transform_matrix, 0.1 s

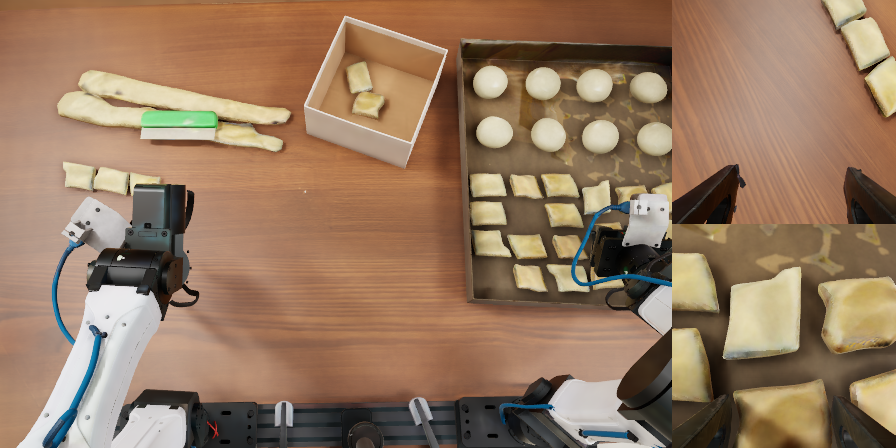R 287 -421 30, 69 -5 -72, -6 -100 2, 51. L 247 329 124, 33 55 -77, 85 -53 -1, 52. Camera 38 27 919, 29 0 -96, -2 -100 -1
right matrix: 0.721 -0.057 0.691 0.287 -0.027 -0.998 -0.054 -0.421 0.693 0.020 -0.721 0.030; gripper: 0.051
left matrix: 0.414 0.849 0.327 0.247 0.650 -0.528 0.547 0.329 0.637 -0.014 -0.771 0.124; gripper: 0.052

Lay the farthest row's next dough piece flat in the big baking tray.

right matrix: 0.670 -0.051 0.741 0.290 0.016 -0.996 -0.083 -0.422 0.742 0.068 -0.667 0.067; gripper: 0.053
left matrix: 0.408 0.858 0.312 0.262 0.658 -0.513 0.551 0.332 0.633 -0.020 -0.774 0.115; gripper: 0.057
